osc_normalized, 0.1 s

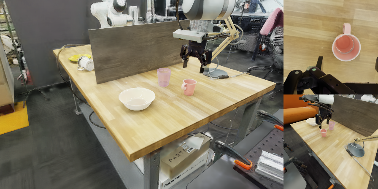R 510 -85 122, -1 8 -100, 100 6 0, 88. Camera 13 547 421, 72 -50 -48, -58 -82 -2

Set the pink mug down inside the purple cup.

[0.001, 0.003, -0.078, 0.000, 0.000, 0.000, -1.00]
